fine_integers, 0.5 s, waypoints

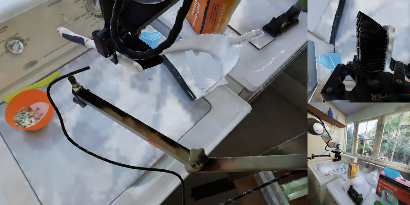R 537 -415 140, 3 5 -100, 83 56 5, 71. Camera 566 -62 533, -13 -44 -89, -96 28 0
53722,-41470,13965,14743,27648,871,7149

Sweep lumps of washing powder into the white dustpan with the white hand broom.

54508,-42506,14292,17484,26070,921,3181
